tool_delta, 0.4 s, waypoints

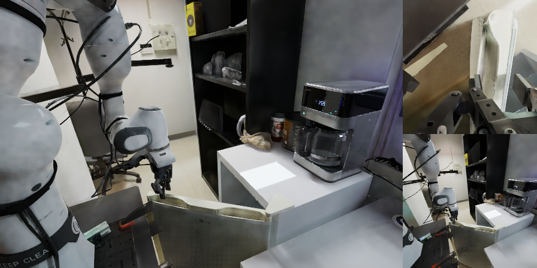R -173 512 606, 0 100 0, 25 -1 97, 44. Camera 528, -3 41 91, 100 7 0

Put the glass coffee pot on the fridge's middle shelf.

R504499464501501500531
